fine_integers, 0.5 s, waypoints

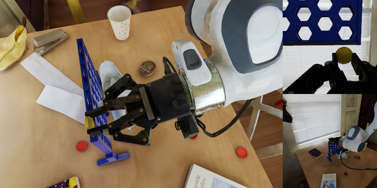R 710 -50 272, 86 -47 -20, 48 88 0, 30. Camera 714 81 587, -30 -32 -90, -73 68 -1
71049,-5016,27153,4422,17335,-3551,3047

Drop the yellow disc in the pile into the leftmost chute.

71321,-4899,26215,4411,17303,-3541,36
